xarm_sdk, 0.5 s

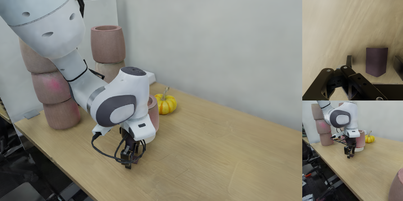R 429 -25 10, -2 7 -100, 94 34 0, 69. Camera 76 -368 556, 69 50 -52, 59 -81 0
arm.set_servo_cartesian([429.4, -25.0, 10.3, 179.9, -4.3, 110.1])
arm.set_gripper_position(662)

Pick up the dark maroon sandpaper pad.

arm.set_servo_cartesian([429.7, -25.3, 12.2, 180.0, -3.9, 110.6])
arm.set_gripper_position(657)
